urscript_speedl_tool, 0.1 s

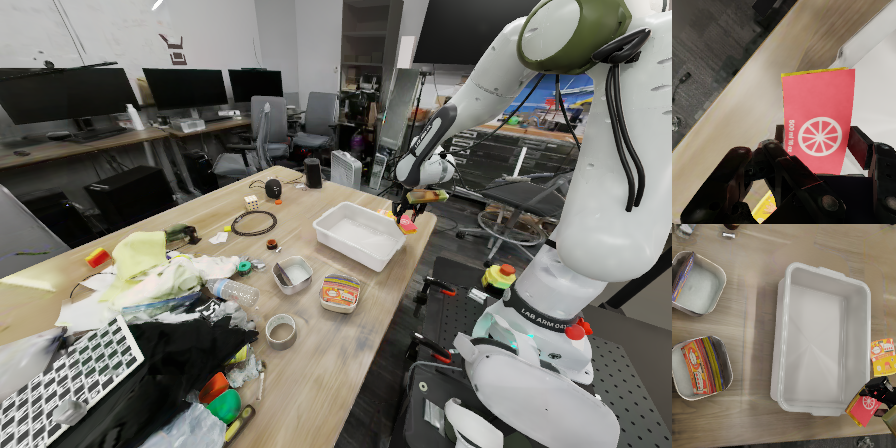R 312 531 763, 1 100 0, -99 1 -16, 58. Camera 657, 2 59 81, 100 -3 0

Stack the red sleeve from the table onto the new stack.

speedl(in_tool([-0.010, -0.002, -0.049, 0.00, 0.00, 0.08]), a=5)
rq_move(29)
